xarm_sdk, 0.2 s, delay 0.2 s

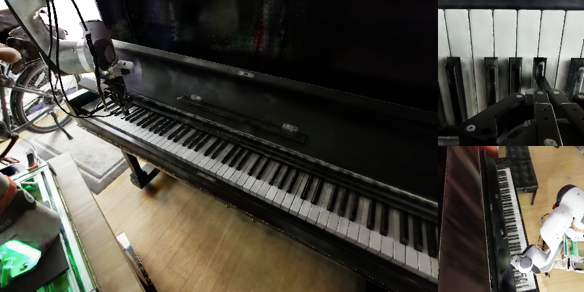R 384 374 13, 0 0 -100, -31 95 0, 1. Camera 209 -469 530, 45 56 -70, 76 -65 -4
arm.set_servo_cartesian([383.5, 374.2, 13.1, 179.8, 0.1, -162.1])
arm.set_gripper_position(8)

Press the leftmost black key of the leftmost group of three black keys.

arm.set_servo_cartesian([389.6, 350.3, 41.7, 179.5, 0.2, -162.1])
arm.set_gripper_position(2)
